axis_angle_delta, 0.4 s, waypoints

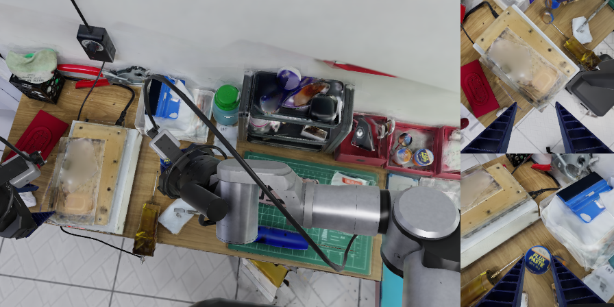R 384 164 88, 38 59 -72, 82 -57 -3, 38. L 256 370 172, 30 -30 -91, -71 -70 0, 57. Camera 168 9 961, 27 3 -96, 13 -99 0

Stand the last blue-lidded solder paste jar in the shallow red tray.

right position: 1.9 -15.9 0.1; rotation: -0.18 0.29 -0.94 29.2; gripper: 3.1
left position: 0.0 0.0 0.0; rotation: -0.30 0.50 -0.81 0.1; gripper: 5.8
